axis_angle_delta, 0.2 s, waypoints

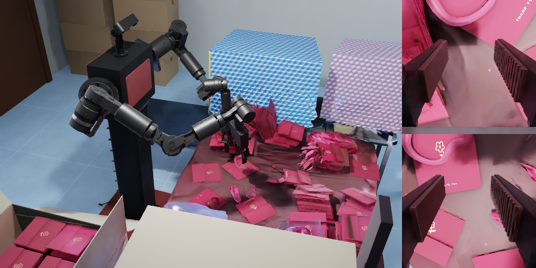R 538 -27 141, 2 28 -96, 72 -67 -18, 46. L 444 96 91, 9 3 -100, -9 -100 -4, 49. Camera 866 -1473 1280, -28 77 -56, 94 34 0

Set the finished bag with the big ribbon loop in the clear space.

right position: 0.2 1.2 -0.7; rotation: 0.32 -0.04 0.95 1.5; gripper: 4.8
left position: -0.3 0.1 -0.5; rotation: 0.18 0.40 -0.90 2.7; gripper: 5.0
